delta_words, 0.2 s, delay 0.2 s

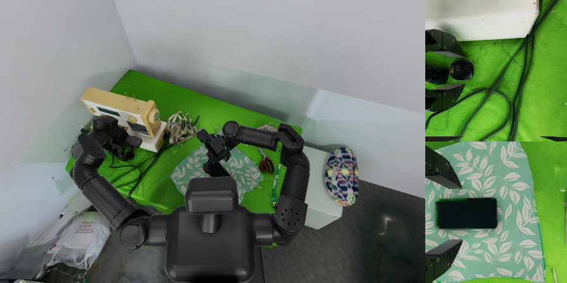R -7 1198 527, -1 100 -1, 80 1 59, 99. L -502 1243 626, -8 100 3, -32 0 -95, 56. Camera 1275, -2 87 49, 100 2 0

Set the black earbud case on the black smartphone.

R right 0 tipaway 0 open 1 L right 1 down 15 away 1 tipaway 0 close 20
